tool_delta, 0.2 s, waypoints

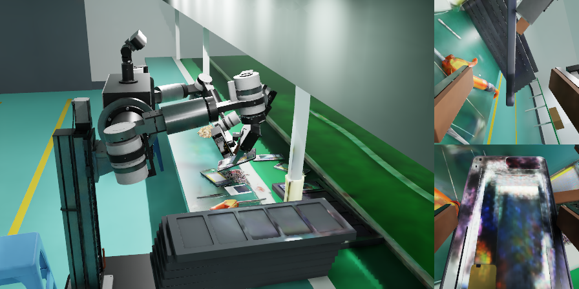R 74 695 1766, -44 88 17, 6 -16 98, 73. L 35 722 1839, 9 9 -99, -44 -89 -12, 55. Camera 878, 0 34 94, 100 0 0

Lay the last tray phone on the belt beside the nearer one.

R500500500501500499485 L500499511500500500501
